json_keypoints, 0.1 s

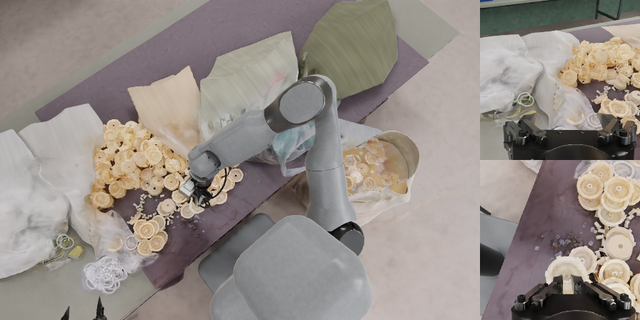R 351 19 105, -10 32 -94, 96 29 -1, 12. L 303 449 243, 78 -30 -56, -37 -93 -2, 88. Camera 121 6 1201, 23 -19 -95, -64 -77 0
{"right": {"points": [363.6, -19.9, 218.4, 336.0, 14.2, 105.5, 366.2, 23.5, 105.4]}, "left": {"points": [210.3, 484.0, 310.1, 283.6, 398.4, 242.2, 323.4, 498.6, 244.5]}}

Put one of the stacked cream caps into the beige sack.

{"right": {"points": [361.5, -19.1, 221.3, 338.5, 16.6, 108.4, 360.1, 23.1, 108.4]}}
